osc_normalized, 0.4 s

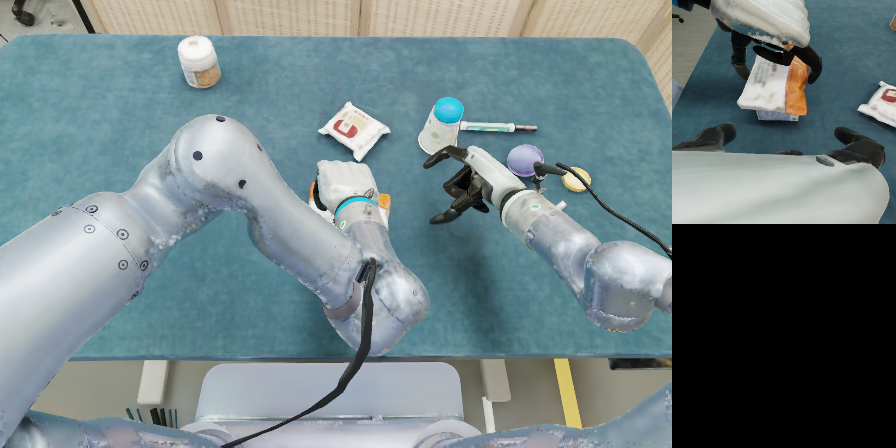R 393 -145 113, -2 85 -53, 100 3 0, 90, tips -18 81 126, -32 158 127, -32 79 86, -47 75 74, -63 69 70. L 380 -22 65, 0 0 -100, 99 -11 0, 95, tips 5 73 131, 20 156 136, 27 73 101, 42 71 88, 56 65 74. Camera -2 4 708, 49 -1 -87, 1 -100 2

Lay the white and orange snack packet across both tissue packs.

[0.000, 0.000, 0.000, 0.000, 0.000, 0.000, -0.89, 0.000, 0.000, 0.000, 0.000, 0.000, 0.000, 0.000, 0.000, 0.000, 0.000, 0.000, 0.000, 0.000, 0.000, 0.000, -0.009, 0.030, 0.076, 0.005, -0.004, 0.000, -0.96, 0.000, 0.000, 0.000, 0.000, 0.000, 0.000, 0.000, 0.000, 0.000, 0.000, 0.000, 0.000, 0.000, 0.000, 0.000]
